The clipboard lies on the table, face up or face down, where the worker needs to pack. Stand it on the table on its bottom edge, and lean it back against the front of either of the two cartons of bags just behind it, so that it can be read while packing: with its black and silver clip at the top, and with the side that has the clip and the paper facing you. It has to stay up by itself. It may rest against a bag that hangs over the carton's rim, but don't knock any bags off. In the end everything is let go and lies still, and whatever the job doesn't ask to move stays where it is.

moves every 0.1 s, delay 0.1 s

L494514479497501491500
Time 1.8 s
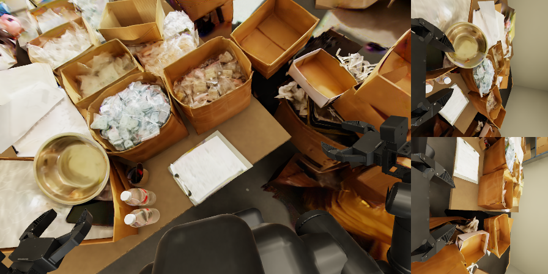C569 R580659302449559563577499563094e601661196 L395626247500559581600498502095e409607120

L488529457494501483500
L484533448494499478500
L488533449494500477500
L495535451494501476500
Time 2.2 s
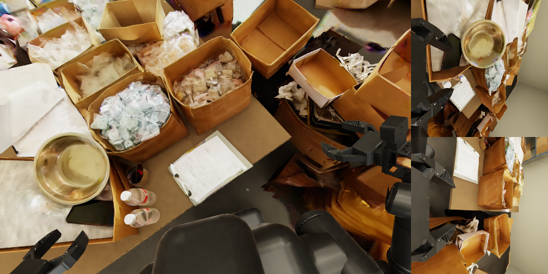C569 R580659302449559563577499563094e601661196 L391640227519565574596472501095e414616118

L500536453495502475500e519517495
L511537458496503475500e527500492
L521541460495504474500
L533543470497505474500
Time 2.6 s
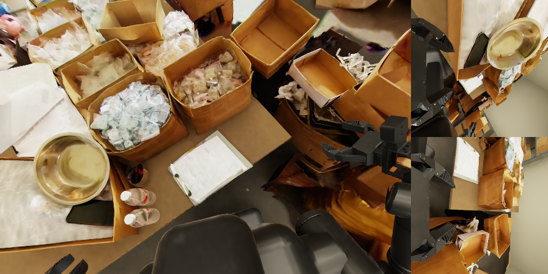C569 R580659302449559563577499563094e601661196 L394655209544559567581441499095e421622116

L540543477498505475500
L545544484499504477500e516496497
L548545490500503479500e512499498
L549546496500501480500
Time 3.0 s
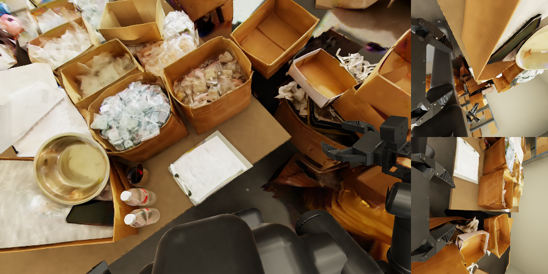C569 R580659302449559563577499563094e601661196 L410672203564543563559419496095e428623115

L548546501500500482500
L546546507501497484500
L545545512501494485500
L544544518500490486500e516523504
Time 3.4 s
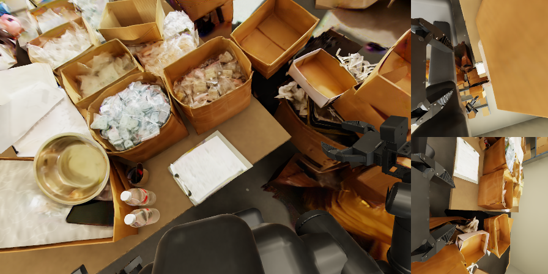C569 R580659302449559563577499563094e601661196 L430694205569527567537407499095e434631116

L542543523500487487500e518521505
L541540527499483487500
L540537533499479488500
L537529538500477489500e545518511
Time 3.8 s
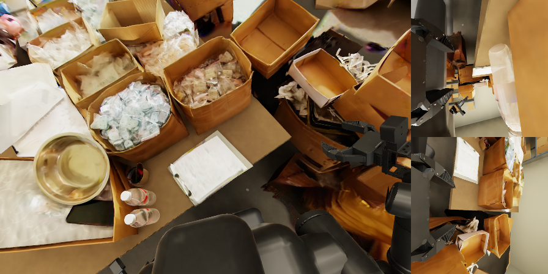C569 R580659302449559563577499563094e601661196 L444709214557520580523403507095e444638118

L534525539500476490500e536508509
L532521538500475491500
L531518538500475491500
L527513537500481492500e506510506
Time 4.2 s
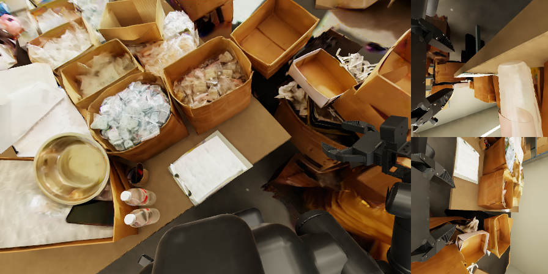C569 R580659302449559563577499563094e601661196 L457719232524515596507401514095e457644122

L524510538500487494500e501517508
L516504541501494497500
L512501542
L506499543e490528514
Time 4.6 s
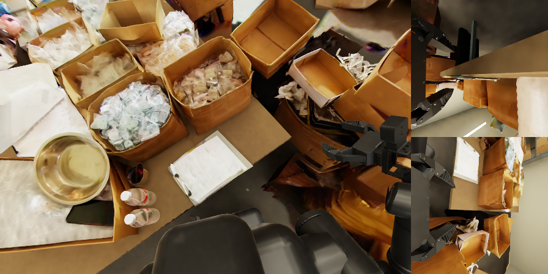C569 R580659302449559563577499563094e601661196 L462721245516515598503401515095e458650125

L506499543e486529515
L505499525
L502498509
hold
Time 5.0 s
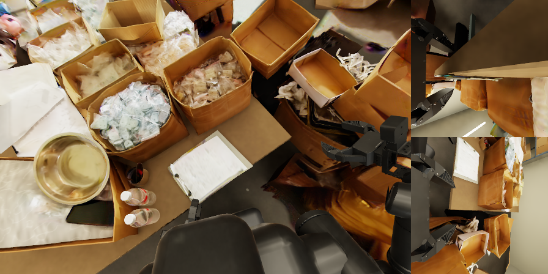C569 R580659302449559563577499563094e601661196 L464721256516514598502401514095e456658130

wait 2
L497505507500496500500
L494511514500493500500
L497517512501495500500e494517512
L499521506e483517510
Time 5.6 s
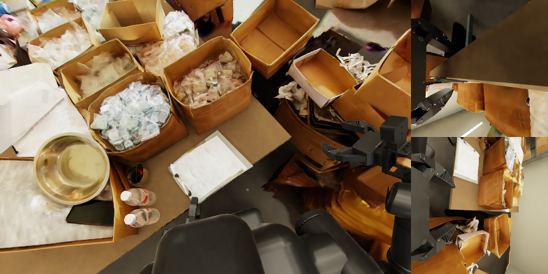C569 R580659302449559563577499563094e601661196 L462725259509514599501401513095e457661132

L502518501
L502512502
L500512492e482503499
L498512483e476498493
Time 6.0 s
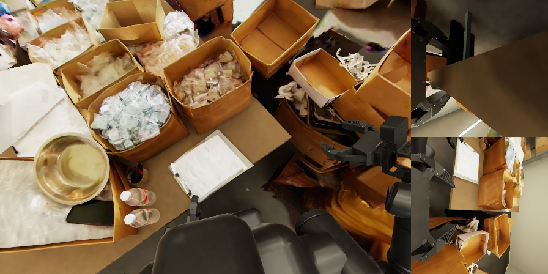C569 R580659302449559563577499563094e601661196 L462727260509510599501400510096e451664133

L497511473497501501500
L496512467496501500500
L495511464496500500500
L493511464496500500500e477485486
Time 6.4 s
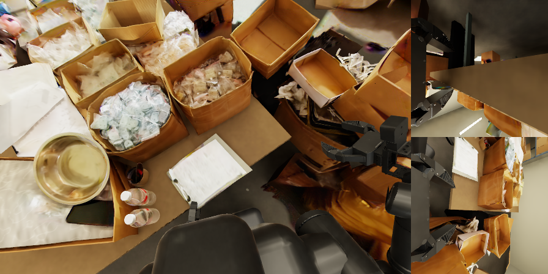C569 R580659302449559563577499563094e601661196 L460728252510510599501400510096e445661130

L492512461496500500500e474485487
L496511462496501501500
L500510477496500500500
L500497483496500500500e490486490
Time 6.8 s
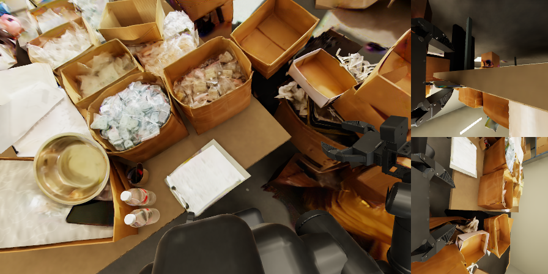C569 R580659302449559563577499563094e601661196 L458728243510510599501401510096e439656126

L500482486496500500500e486479486
L501483496
L501493500
L500502500
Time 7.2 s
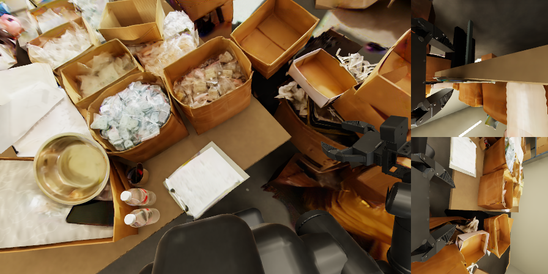C569 R580659302449559563577499563094e601661196 L458724240510514599502401514096e436652124

L500504500
L500500500
L500500500
hold
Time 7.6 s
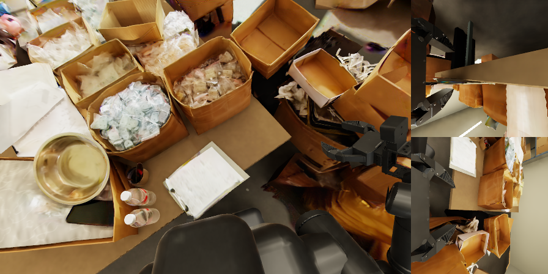C569 R580659302449559563577499563094e601661196 L458724239510514599502401514096e436652124

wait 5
L501488503503501500482
L503476505506503499482
L504476506507504499460
L503483505507503499468
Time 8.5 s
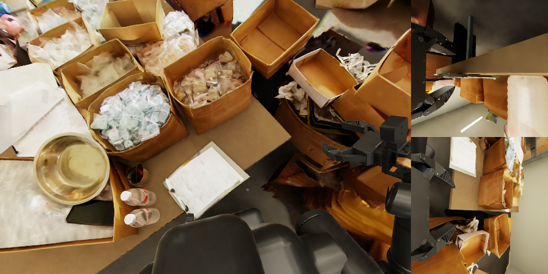C569 R580659302449559563577499563094e601661196 L459718241513507599501400507074e435652124

L502490505506502500460
L502494505505502500467
L501498503503502500460
L501500501501501500463
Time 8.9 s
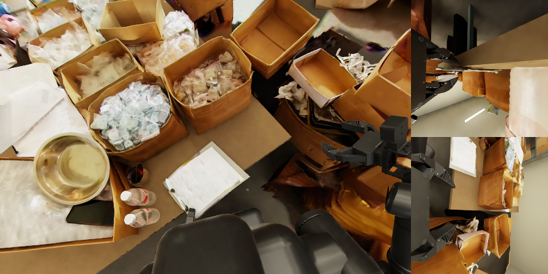C569 R580659302449559563577499563094e601661196 L459715243515500599500400500027e434653124

L500500500500501500475
L500499500500500500490
L500499500500500500491
L500499501500500500491
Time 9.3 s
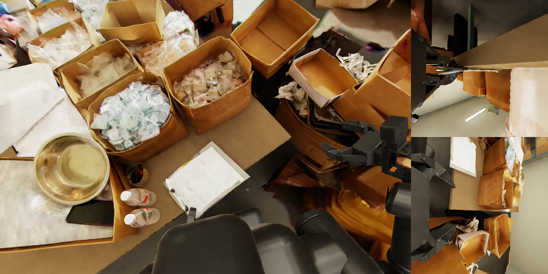C569 R580659302449559563577499563094e601661196 L459715242515501599500400501010e433653125

L500499501500500500491
hold
hold
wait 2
L499476494504504510491
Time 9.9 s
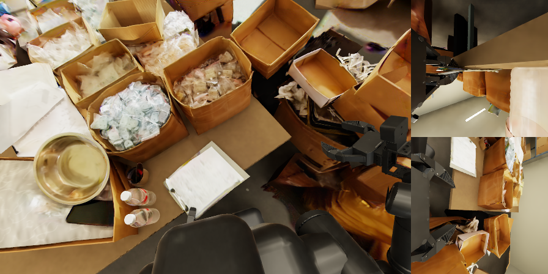C569 R580659302449559563577499563094e601661196 L459715243515501599500400501010e432651124

L498453488508508520492
L497445488508510523491
L497447491507510522491
L499449496505512522491e472461492
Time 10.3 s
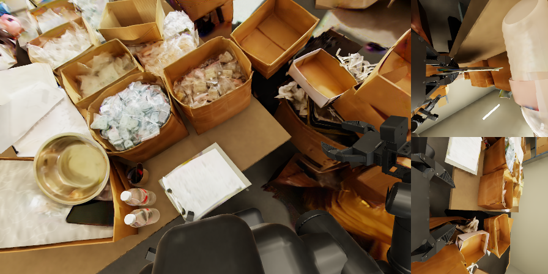C569 R580659302449559563577499563094e601661196 L459696238529498596529405489011e423640120

L500451501503514521491e467460497
L502453508502517519491
L504456513502518518491
L507460516501518516491
